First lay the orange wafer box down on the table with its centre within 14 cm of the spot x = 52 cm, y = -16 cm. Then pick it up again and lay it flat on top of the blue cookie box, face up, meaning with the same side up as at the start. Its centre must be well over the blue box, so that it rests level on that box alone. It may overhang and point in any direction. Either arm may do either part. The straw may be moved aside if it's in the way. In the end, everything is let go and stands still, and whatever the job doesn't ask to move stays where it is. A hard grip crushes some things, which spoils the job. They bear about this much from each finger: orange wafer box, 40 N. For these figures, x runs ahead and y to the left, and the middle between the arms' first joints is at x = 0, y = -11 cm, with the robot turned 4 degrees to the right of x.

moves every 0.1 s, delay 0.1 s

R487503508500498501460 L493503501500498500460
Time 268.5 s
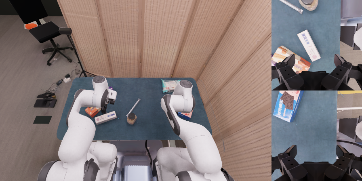C556 R572738365500600499495499400085e566655247 L449740372498600498493498400085e441654255

R473507516501497501460 L487507503500497499460
R455512527501494502460 L477512505501494499460
R448514531502492502462 L474515506501492499462
R444514534503490503471 L472516506501489498471
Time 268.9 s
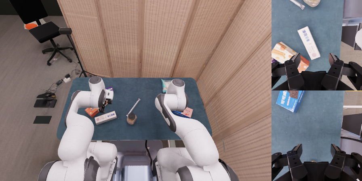C556 R559741372498600501502501400058e567652254 L442743373499600499500499400058e442654256

R443514534503489504481 L472516506501488498481
R442514534503487505491 L471517507501487498491
R443514535503486504500 L472517506501487498500
R443514535503486504500 L472517506502486497500
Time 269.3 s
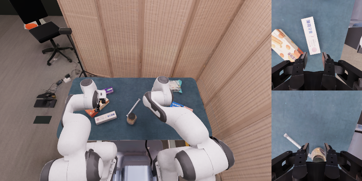C556 R535747385492600505520507402033e566647271 L430749375502600500518500402034e443652260

R443514534503486505500 L472516506502485497500
R443514535504485506500 L473517506502485497500
R444514535504485505500 L474518507501485497500
R442515535503485505500 L474519507501485497500
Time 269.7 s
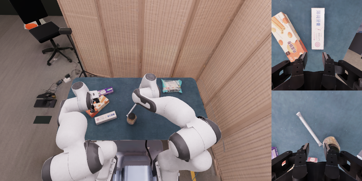C556 R511753398484598508540514410033e562647291 L419756377506600504540501408034e444650266

R442515535503485505500 L473518506501485497500
R443515536503485505500 L474517507502485498500
R442514534504486504500 L474518506502486498500
R442515534503487504500 L475521506501487498500
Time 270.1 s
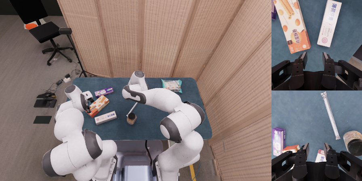C556 R486759412475596509558522422033e554653311 L407763379508599508559501420034e442648276

R443517535503488504500 L475521506501488497500
R445520535502489503500 L476521507501489498500
R445521536503490503500 L477522507501490498500
R444524533502493502500 L478525505501493498500
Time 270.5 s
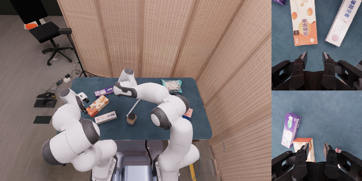C556 R462767425468594508569529434033e545665330 L397772380509599511573500431034e438646287

R446527533501496501500 L479526505501496499500
R454533529 L485526505
R461536526 L490525505
R479534516 L495521503
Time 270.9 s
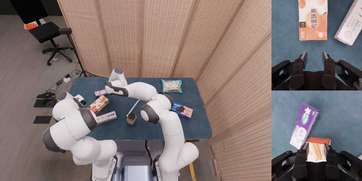C556 R441779436466594508572531438033e534684343 L390783382510599512576500435034e434647299

R490531509 L497517501
R500516503 L500508501
R500503502 L500503501
R500497501
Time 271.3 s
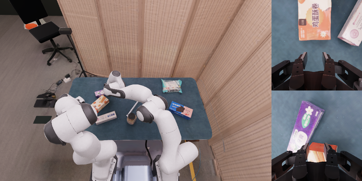C556 R437789440466594508572531438033e529695347 L389788382510599512576500435034e432648306

R500499499
R500502499
R500502500
hold
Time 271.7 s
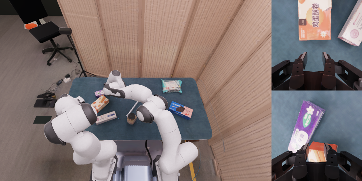C556 R437789439466594508572531438033e529694347 L389788382510599512576500435034e432648306

hold
hold
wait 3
R500513497 L501512502
R499525494 L503525503
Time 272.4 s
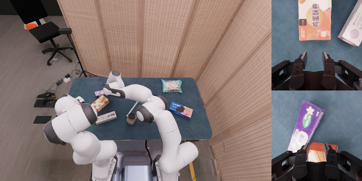C556 R437789439467594508572531438033e529695347 L389789382510599512576500435034e432649308

R498534493 L504534504
R498532493500499500500 L504533505
R495522491 L507522510
R492515488 L510517512
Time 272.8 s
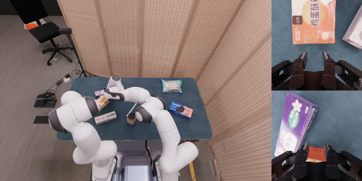C556 R436802436467594507573530439033e527699348 L390801383510599512576500435034e431652320

R488507487 L512508515
R489503486 L510504513
R494500491 L507500508
R495500492 L506499507
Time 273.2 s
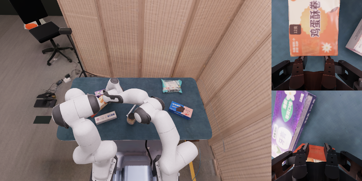C556 R433805433467594508573530439034e526700348 L393805387510599512576500435034e431654325

R495500492 L506499506
R495500492 L506499506
R495500492 L506499506
R495500492 L506499506
R495500492 L506499506
R495500492 L506499506
R495489492 L506488506
R495478492 L506477506
R495458492 L507457505
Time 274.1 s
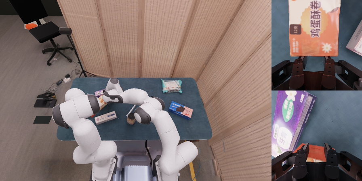C556 R433803433467594509573531439034e526699347 L393803388509599512576501435034e432654323

R495448490 L507446503
R500443490 L512440503
R505445490 L517440503
R527461491498500502500 L538457505
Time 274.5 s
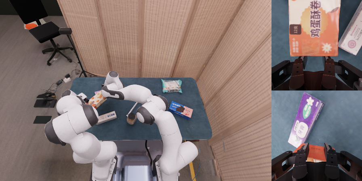C556 R435781434468594509573531439034e530687343 L394782388510599512576500435034e434648303

R544476492498501502500 L554472506
R556493492 L566491507500501500500
R554497493 L564496508
R551499492499500502500 L561498507501501500500
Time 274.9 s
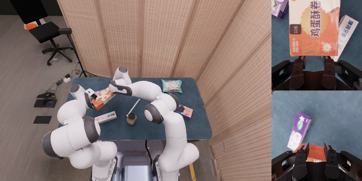C556 R456772435468594509572530437034e541674339 L415772390510599511575499434034e438646290

R553501492 L563499508
R554501493499501501500 L563499508501501500500
R552501493 L562499509
R551501493499501502500 L561499509501501500500
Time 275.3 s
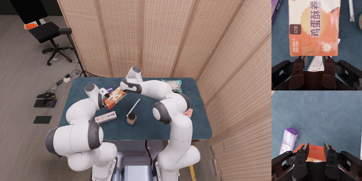C556 R482773436468594509570530436034e552667335 L440773392511599511574499433034e441646289

R552502493 L562500509
R553502494500500502500 L563500510501501500500
R552501495500500501500 L563499510
R552501494499501501500 L562499510501501500500
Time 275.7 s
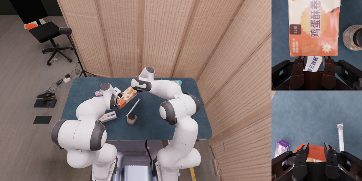C556 R507773438468594511569531435034e561662331 L464774394510599510573500431034e445646293

R551501494 L562499510
R551501494 L562499510502501499500
R551501495499500501500 L562499510
R541502494 L552499509
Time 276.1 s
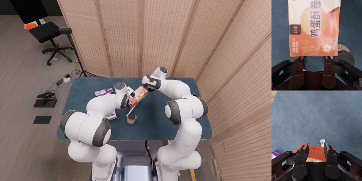C556 R532774439468594511568531433034e568660329 L489775397511599510571499430034e449647300

R531502494 L543498509
R510501494 L522497508
R496500493 L509496506
R489500493 L501496506
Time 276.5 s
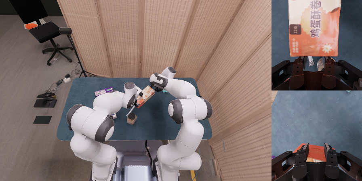C556 R546774440469594512568531433034e571660328 L502775398511599510571499430034e452648306

R490501492 L503496506
R493501492 L505495506
R493501492 L505495506
R493501492 L505495506
R492501492 L505495505
R507505493 L520499506
R521509494 L534503507
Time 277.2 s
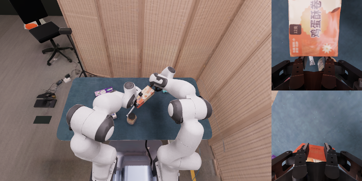C556 R546774440469594512568531433034e572660329 L502775398511599510571499430034e453648307

R534519495 L546513509
R533525496 L545521510
R520534497 L534530510
R512539496 L526534509
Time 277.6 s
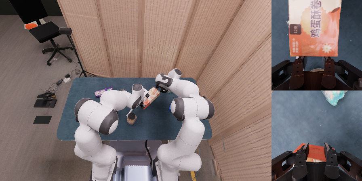C556 R561782441469594511568531433034e576663332 L517783399511599510571499430034e457652317

R501540495 L515534508
R497537495 L510531508
R493530495 L507524508
R492526495 L506521508
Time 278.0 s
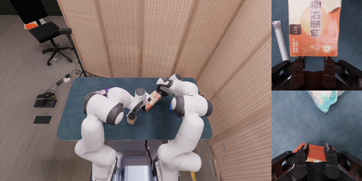C556 R565797441469594511568530433034e579669339 L521799399510599510571499430034e462658329

R492520495 L505515508
R493516494 L506511508
R493508494 L506502507
R492503494 L506500507
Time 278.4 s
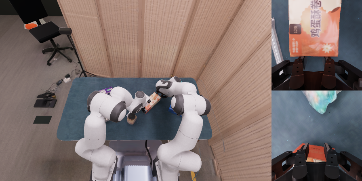C556 R565805441469594512568531433034e580673343 L521805399510599510571500430034e465662334

R498500499 L499498501
R504498505 L493497495
R510497510 L488495489
R515496514 L485494485
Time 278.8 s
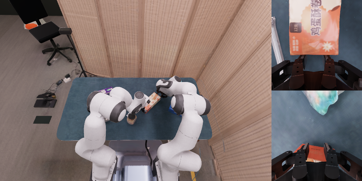C556 R566804443468594510568531433034e581674344 L520805398511599511572500430034e464661333

R509499507 L492495491
R502501501 L497498497
R498501498
hold
